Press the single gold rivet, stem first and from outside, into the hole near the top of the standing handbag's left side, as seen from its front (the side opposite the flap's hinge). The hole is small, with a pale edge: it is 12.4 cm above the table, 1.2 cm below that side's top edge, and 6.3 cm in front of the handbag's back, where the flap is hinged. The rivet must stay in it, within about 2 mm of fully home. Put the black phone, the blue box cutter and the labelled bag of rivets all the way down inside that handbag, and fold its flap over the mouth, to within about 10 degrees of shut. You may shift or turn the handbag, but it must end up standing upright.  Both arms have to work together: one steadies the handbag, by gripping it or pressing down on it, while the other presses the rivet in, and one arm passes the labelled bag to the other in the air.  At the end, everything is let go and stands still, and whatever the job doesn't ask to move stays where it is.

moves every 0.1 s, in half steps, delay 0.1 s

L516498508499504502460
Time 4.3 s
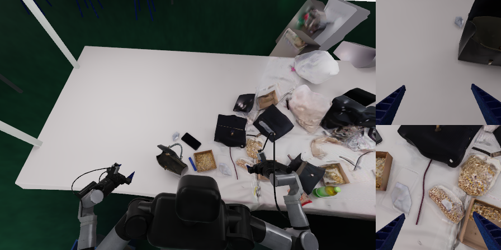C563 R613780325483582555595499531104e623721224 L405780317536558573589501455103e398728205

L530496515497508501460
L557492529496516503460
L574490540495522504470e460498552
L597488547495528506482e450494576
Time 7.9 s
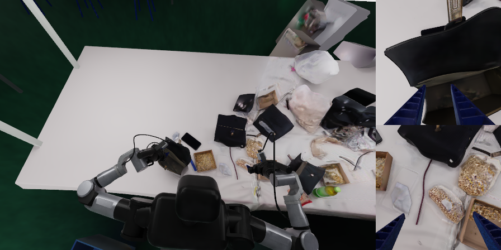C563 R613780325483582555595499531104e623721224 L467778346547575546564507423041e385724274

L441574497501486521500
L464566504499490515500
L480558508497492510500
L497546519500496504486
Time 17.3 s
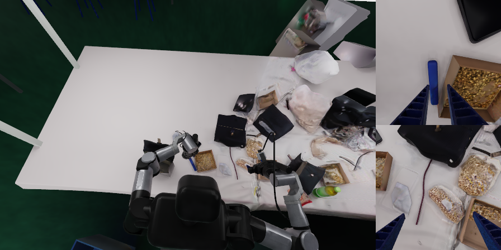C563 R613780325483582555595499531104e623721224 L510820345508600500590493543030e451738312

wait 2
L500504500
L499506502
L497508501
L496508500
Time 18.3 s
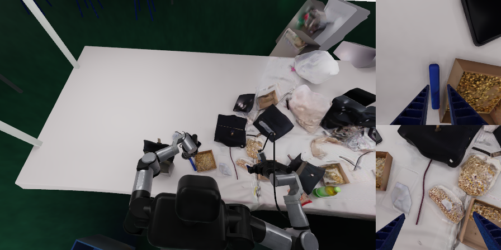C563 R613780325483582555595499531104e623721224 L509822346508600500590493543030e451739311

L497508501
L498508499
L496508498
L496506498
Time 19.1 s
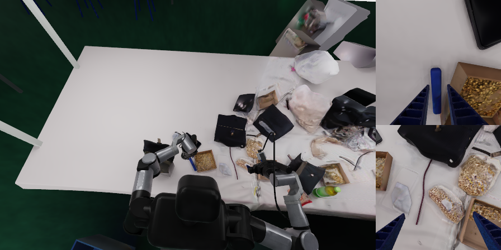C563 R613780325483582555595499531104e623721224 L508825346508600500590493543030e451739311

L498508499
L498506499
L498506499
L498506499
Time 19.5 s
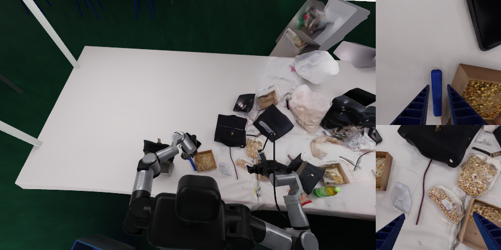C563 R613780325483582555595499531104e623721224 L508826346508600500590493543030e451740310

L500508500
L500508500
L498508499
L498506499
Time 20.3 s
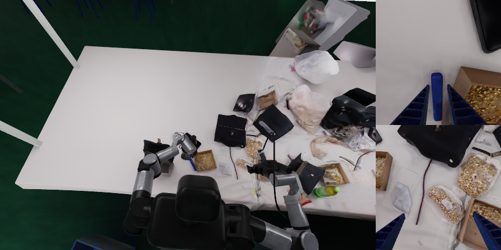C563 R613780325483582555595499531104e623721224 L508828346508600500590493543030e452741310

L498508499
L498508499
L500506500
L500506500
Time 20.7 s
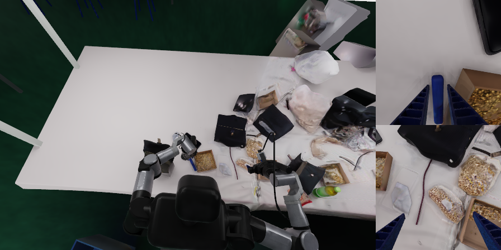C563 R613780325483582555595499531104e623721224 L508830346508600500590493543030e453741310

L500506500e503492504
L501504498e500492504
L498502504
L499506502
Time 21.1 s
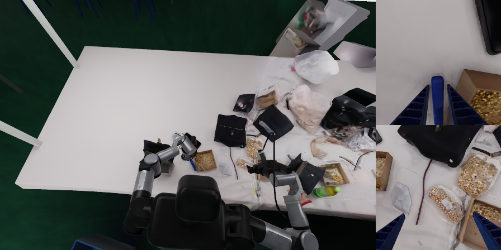C563 R613780325483582555595499531104e623721224 L508831346508600500590493543030e453741310

L500504500
L500504500
L501506498
L500500500
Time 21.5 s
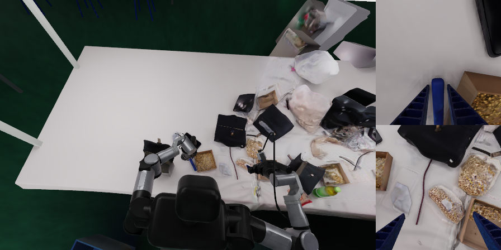C563 R613780325483582555595499531104e623721224 L508831346508600500590493543030e453741310

hold
L500498500
L498496499
hold
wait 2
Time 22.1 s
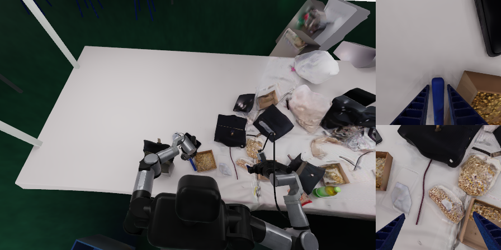C563 R613780325483582555595499531104e623721224 L508831346508600500590493543030e453741310

hold
L500500500500500500478
L500500500500500500478
L500500500500500500488
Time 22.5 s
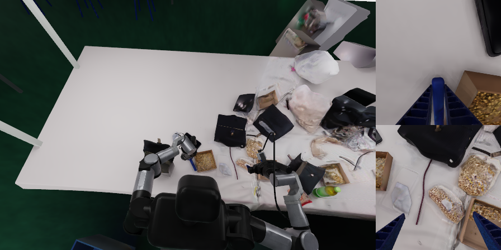C563 R613780325483582555595499531104e623721224 L508831346508600500590493543020e453741310

L500500500500500500490
L500500500500500500490
L500500500500500500490
L500482500
L500464500
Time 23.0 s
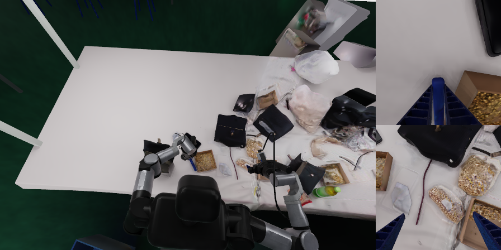C563 R613780325483582555595499531104e623721224 L508831346508600500590493543018e453741310

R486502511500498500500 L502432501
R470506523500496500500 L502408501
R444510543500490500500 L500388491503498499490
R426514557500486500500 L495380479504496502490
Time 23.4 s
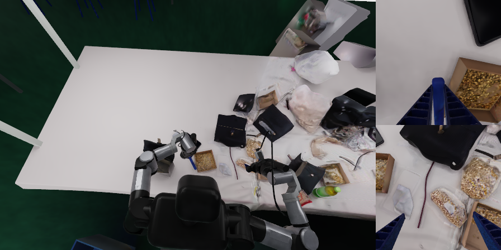C563 R608781329481582555594499533104e624720228 L506816345507600499589494545018e447735313

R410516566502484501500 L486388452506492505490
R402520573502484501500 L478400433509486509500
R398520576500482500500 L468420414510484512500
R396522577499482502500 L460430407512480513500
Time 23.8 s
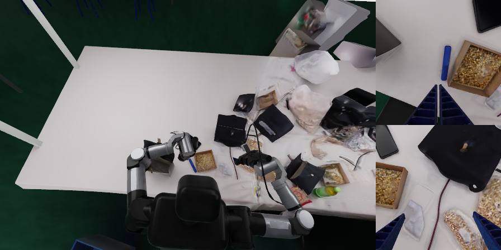C563 R592785341476581553591499542104e625721243 L502796336502600503585497553005e439727315

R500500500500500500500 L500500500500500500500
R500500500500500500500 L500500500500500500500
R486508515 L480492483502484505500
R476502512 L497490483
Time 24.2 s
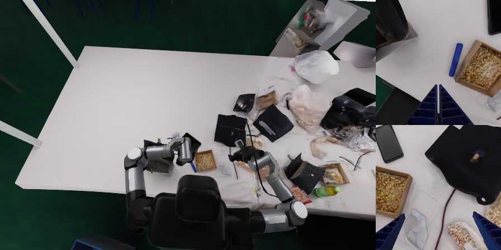C563 R583787348473581552588499547104e624725252 L498790327496600506579500561005e436725315

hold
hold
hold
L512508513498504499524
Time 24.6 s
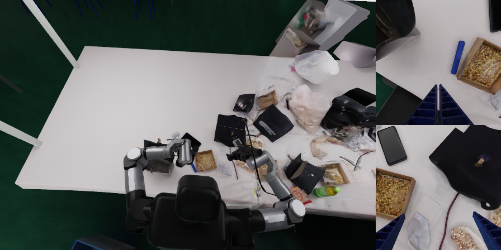C563 R582787349473581551588499548104e623726254 L497789326496600506579499561005e436725315

L522518523499510497524
L536540539497514496513
L546558551496520495500e544498507
L539588547496518495500e543514500
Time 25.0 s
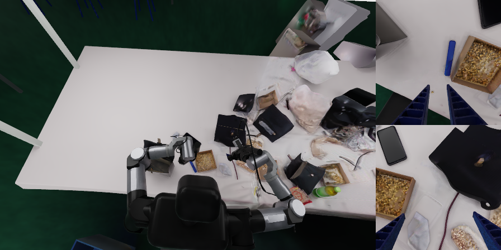C563 R582787349473581551588500548104e623726254 L504795332500600505585498553028e440727315

L528608541497514496500
L513614518496508498500
L501604507497504501500
L497578501497504501500
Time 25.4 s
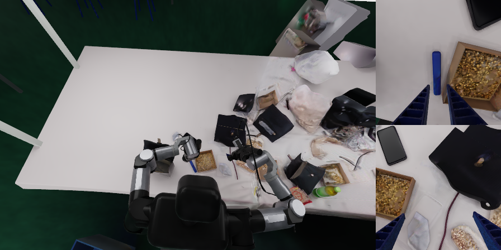C563 R582787349473581551588500548104e623726254 L510813339503600503590496544028e447732314

L498554499
L498526499
L499508497
hold
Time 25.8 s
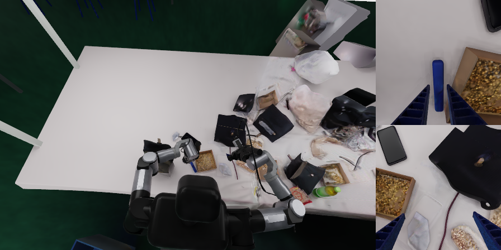C563 R582787349473581551588500548104e623726254 L509825339503600502590496543028e450737312

hold
L500514500
L500526500
L499532497
L499530497
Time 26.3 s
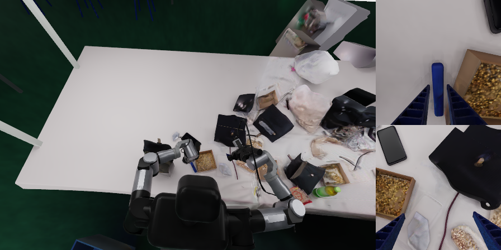C563 R582787349473581551588500548104e623726254 L510828339503600502590496543028e451738311

L499518497
L498506499
hold
hold
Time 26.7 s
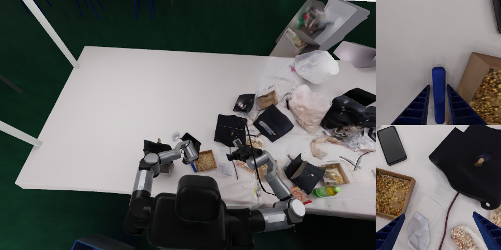C563 R582787349473581551588500548104e623726254 L509831339503600502590496543028e452740310

L503500499498500499472
L503500499498500499472
L500500500500500500483
L500500500500500500483
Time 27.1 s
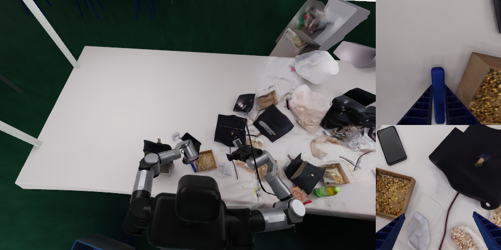C563 R582787349473581551588500548104e623726254 L509831339503600501590497543018e452740310

L500500500500500500483
L498482499
L498466499
L499442502
L500430500
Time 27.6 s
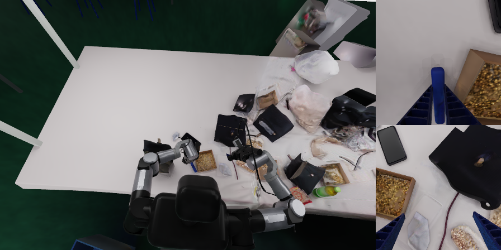C563 R582787349473581551588500548104e623726254 L509826338503600501590497543018e450738312

R487504507 L500406500
R477508515500496500500 L499390497
R456514529500490500500 L488386480504494502490
R442518542500490500500 L476394459507486504490
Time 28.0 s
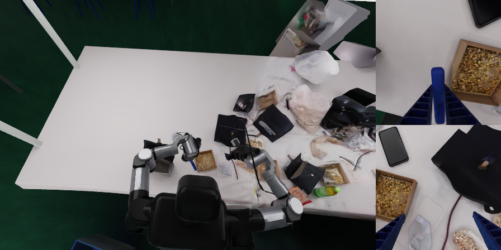C563 R578788351472581551587500549104e621729258 L508807337502600501589497545018e445729315

R422524552500488500500 L461410435510482507490e453466505
R412528558502486501500 L452422422511478510490
R406534555502484501500 L434436431511476510490
R410540553500484500500 L419444447512474511490
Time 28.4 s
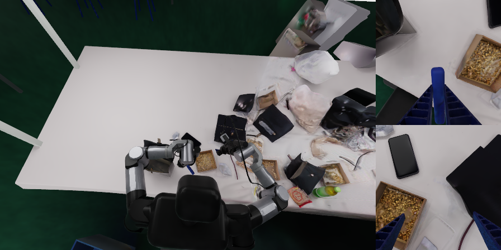C563 R562794362467581548582500557104e611737271 L498789324495600507580500560018e436721316

R409546550498484499500 L401466479514472512490e431444490
R410548548500486500500 L392482505515472510490e418442480
R408552543500486500500 L381496527515470510490
R411556538500486500500 L382506534513472509490
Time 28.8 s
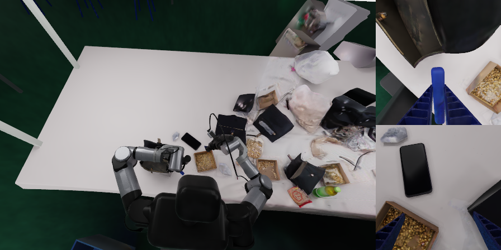C563 R542804372461581544575500566104e596744284 L477782322485598516564498576018e421712313

R413560534500486500500 L382510534513470509490
R417564531500488500500 L383508535513470509490e429466455
R427558528500490500500 L394508531512474508490e443464457
R439550523500490500500 L404504530510476507490
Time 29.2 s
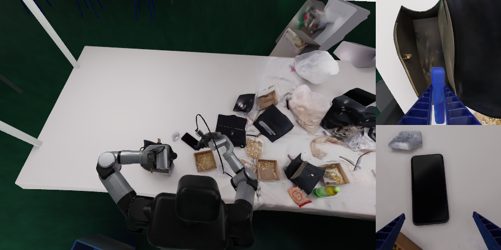C563 R523816379457581540567500574104e579747293 L453784330475595521547493588018e406708304

R458536517500494500500 L432504519506482505490
R472526510498498499500 L451504513504488505490
R489512508 L477504506504494502490
R497502505 L490502502
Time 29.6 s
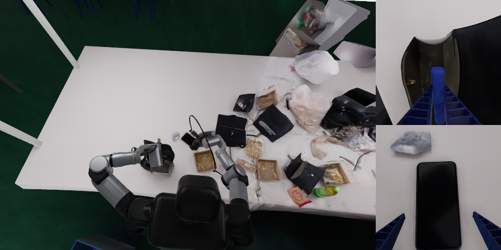C563 R515823381455581537564500577104e567746297 L440784333470593523537490592018e399704298

R503500504
hold
hold
R495512502502498501500 L494516499497502501490
R490526502 L489532499
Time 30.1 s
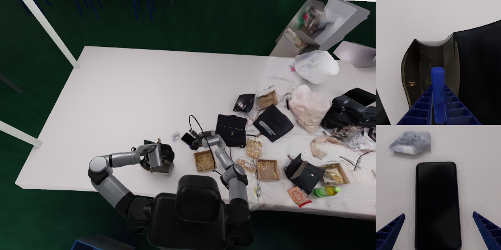C563 R514824382455581537564500577104e565746298 L439785334469592523537489592018e399705298

R496534500501500503500 L484550496496504498490
R499534502 L484562496495506497490
R504522500 L479574496492506498490
R503506499 L483582498492508498490
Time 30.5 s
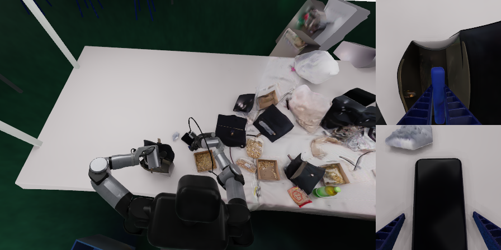C563 R513830382454580538563500578104e561746298 L437794334471593522540490591018e397708296

L483574498494506499490
L486564497495504497490
R504500502 L489552499
R504500502 L489546499496502500490
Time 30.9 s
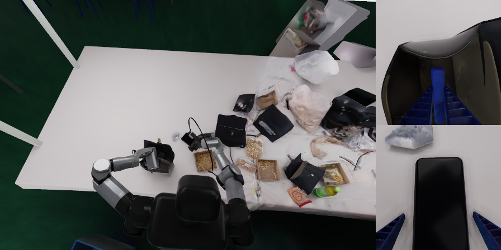C563 R513830382454580537563500578104e560746298 L434809334474595520545493589018e397714295

L493540501e501532494
L493536501e499530493
L496520498
Re504492505 L499506502
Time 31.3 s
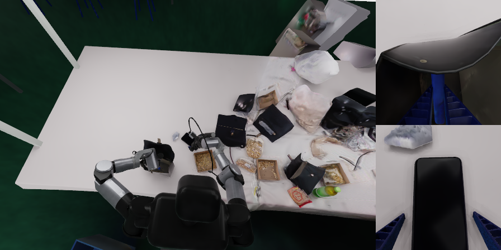C563 R513830382454580538563500578104e561746298 L432818334475595518545495589018e397720295

Re504492505 L499500502
hold
hold
R497502496
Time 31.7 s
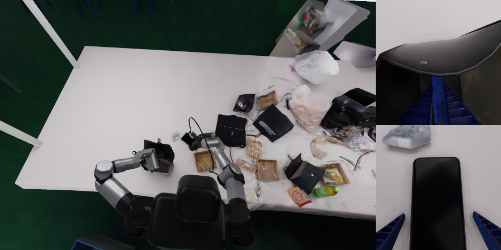C563 R513830382454580538563499577104e561746298 L432818334474595518545495589018e397720295

hold
hold
hold
hold
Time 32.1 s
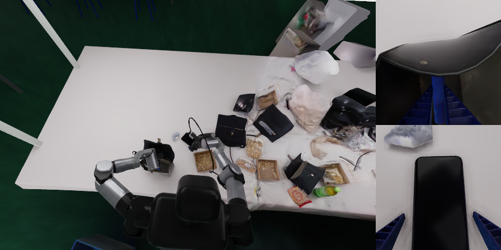C563 R513831382454580537563500578104e561746298 L432818334474595518545495589018e397720295

hold
hold
R496500503500500500484 L500500500500502500514
R495500506500500500484 L500500500500502500510
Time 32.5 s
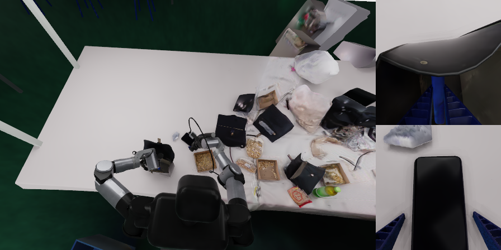C563 R513831382454580538563500577104e561746298 L432818334474595518545495589018e397720295

R494500504500500500460 L500484500498500495507
R497500501500500500466 L501466498497498489500
R499484497500500500476 L503436504497496485500
R499468497500500500476 L505416503495496479500
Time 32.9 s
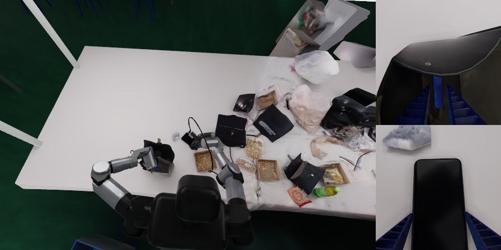C563 R513830383454580538564500577081e561745299 L432813333480597515544495590028e395715292

R500440491498502504476 L514404503495498479500
R501422480496504507490 L524404497494502481500
R509418460492512516490 L556422484495516488500
R515424440487520525490 L580442471496526498500e517510524
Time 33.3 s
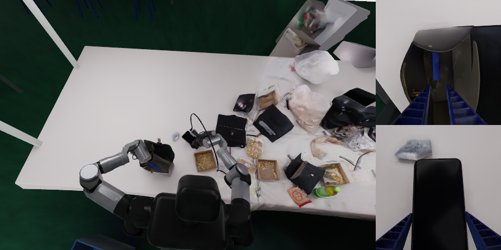C563 R514819381454580538566503575081e571744298 L435796332493599510543494590028e390705287

R523428429485524528490 L603454461496534500500e533528546
R520426425485524530490 L609458459496534500500
R520432421484526532490 L612458465499536497500
R522440417483530534490 L613458472501540494500
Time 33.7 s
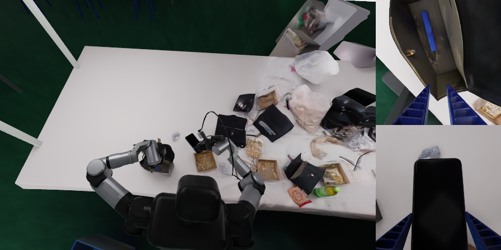C563 R519804367445574538576526560081e590747287 L454786325495600507560497580028e397708296

R522450408482532536490 L614462493507542481517
R519454406481534537490 L614468514511542470517
R517460410482532536490 L603476530516536461510
R519462415483530534490 L593482543517534455500
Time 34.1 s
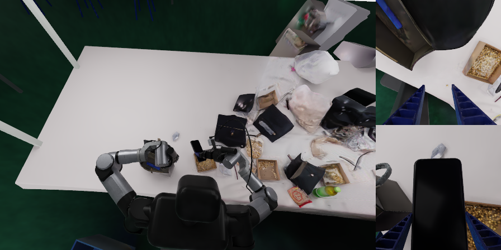C563 R523793349437565543578553534081e605749268 L478778323511599511580485558043e406709304

R515472436487522525490 L584488543517532455500e480550478
R511482456491516518490 L583490545517530453500e488560480
R506488480495508509490 L583490540514530455500
R503496495 L576490541512528459500
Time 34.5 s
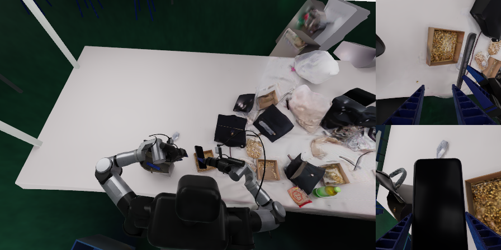C563 R526787335433557548570570514081e611750250 L500774333551584516580446528044e403719301

L566502534509520469500
L556518526506510480500
L553534516501506489500
L546546510
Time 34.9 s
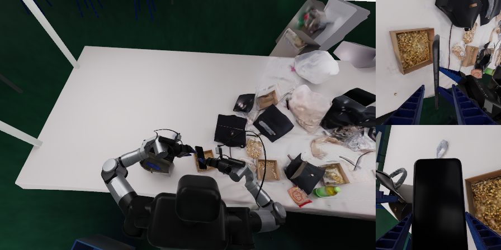C563 R527787334433557548569571514081e611750250 L513774339569572513570430513044e407728301

L538544506
L531534505e531530505
L517518502e518520500
L503506499
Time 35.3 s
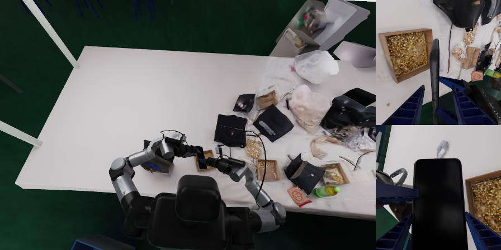C563 R527787334433557548569571514081e611750250 L522783341570571512569429513044e414734303

hold
hold
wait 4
L498504499500500500482
L494508499500500500482
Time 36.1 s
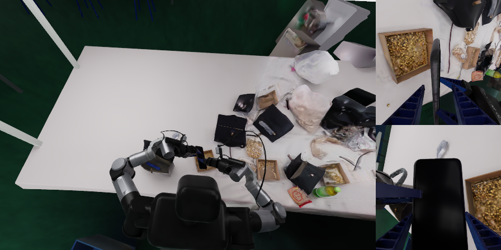C563 R527787334433557548569571514081e611750249 L522783341570571512569429513044e415735303

L494506499500500500464
L498502499500500500472
L501500498500500500487
L501502498502500501490
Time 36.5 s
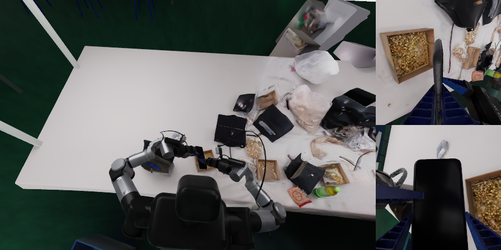C563 R526787334433557548569571514081e611750249 L521784341570571512569429513011e414736303

L500502500502500501490
L501502498500500500490
R499498502500500500521
R499498502500500500521
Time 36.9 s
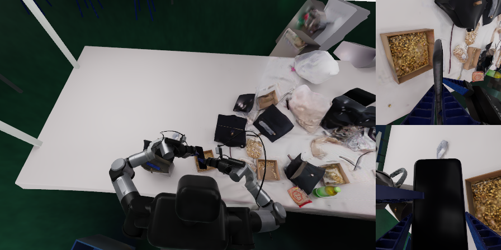C563 R527787334433557548569571514082e611750249 L521784341570571513569429513011e414736303

R500500500500500500515
L501496503
L501496503
L502496501
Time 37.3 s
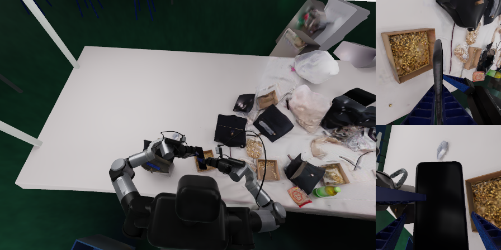C563 R527787335433557548569571514100e612749249 L521784340569571513570429513011e413735302

hold
R512494490 L487488498
R525486481 L473480495
R548482480501496494500 L452476484495494509490
R566484477500492487500 L440474472489486517490
R577498494495484470500 L439472462484478528490
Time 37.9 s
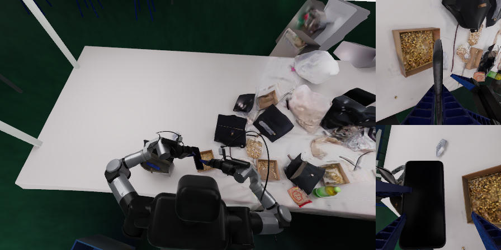C563 R533784331433558546571569515100e615744247 L513781338566574513572433519011e409731302

R579512509492476458500 L438478455478472538490
R583514522495472453500 L441478452478470543490
R588518520492470449500 L441478452478470543490
R590518521491470448500 L439478453476470542490e536466530
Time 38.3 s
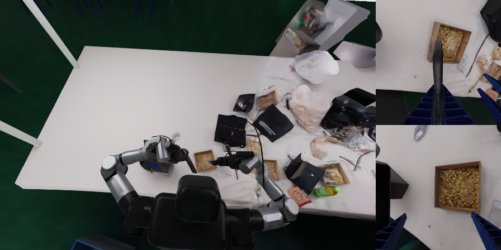C563 R550787331447579531584546527100e619733257 L499776329539591511579461546011e409720305

R589516523492470449500 L439480453475468544490e539468529
R596522520492468451500 L424484468479464536490
R604528517492466451500 L406490481484462532490
R609540511493466461500 L387504505494462521490
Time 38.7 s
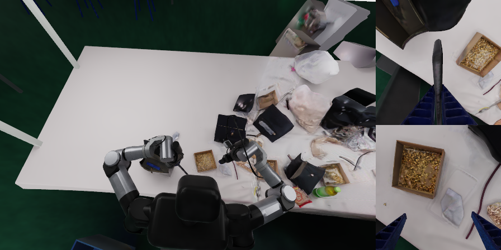C563 R570792335475595516587515547100e617727270 L484772320510600500571493570011e412713308

R610546505495468470500 L386512525502466510490e421464444
R615556496495472479500 L383520535506468501490e412466426
R612558492496472487500 L386524538510470498490
R614564489496476491500 L397522535510472498490
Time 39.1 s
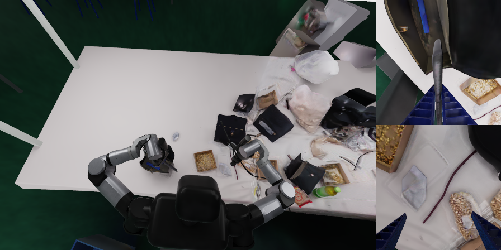C563 R589800336490599509575501566100e617725272 L463774325504600503554495584011e399707299

R610566487496478494500 L410520530508476497490
R600560484496480495500 L434514524505484498490
R590552486497482496500 L452510516504488500490
R563538492499488497500 L478506509503494499490
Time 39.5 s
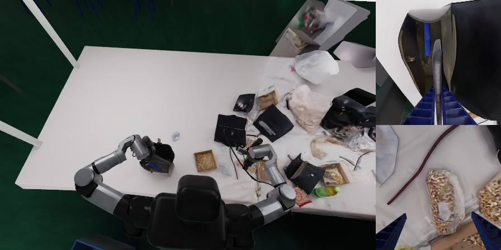C563 R611813334493600505561500579100e618727269 L445778332505599510539489591011e389702285

R545528491498494499500 L491504500
R521514498
R508504497
hold
